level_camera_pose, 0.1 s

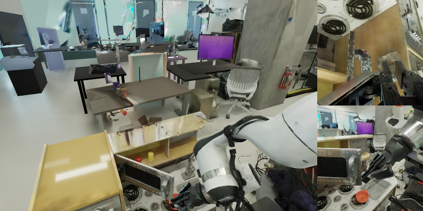R 62 668 412, -67 72 18, -28 -1 -96, 15. Camera 991, 0 47 88, 100 0 0
R516667353433572518472499404015

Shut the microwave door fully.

R507666358433572518473500404017
